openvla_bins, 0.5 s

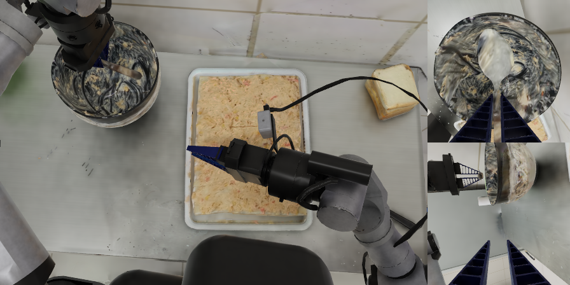R -37 16 799, -88 -29 36, 26 34 90, 28. L -229 -166 853, -6 22 97, 44 -87 22, 13. Camera 1001, 0 -24 -97

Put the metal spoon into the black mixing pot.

128 128 128 128 128 128 72 127 133 147 128 128 128 0
